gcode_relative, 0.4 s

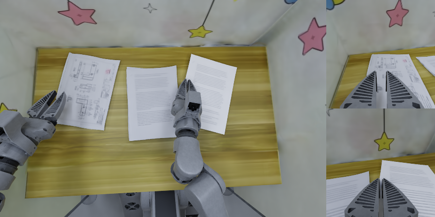R 579 -99 49, 83 -16 -54, -20 -98 -1, 8. L 531 371 90, 83 -15 -54, -17 -98 0, 25. Base. Camera 394 31 637, 14 -5 -99, -4 -100 5

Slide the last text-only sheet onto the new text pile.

T1 G91 G1 X-7.2 Y36.4 Z3.3 A0.2 B-0.4 C3.0 S0.0
T2 G91 G1 X-0.6 Y-0.2 Z-0.3 A-0.2 B0.2 C0.0 S26.0
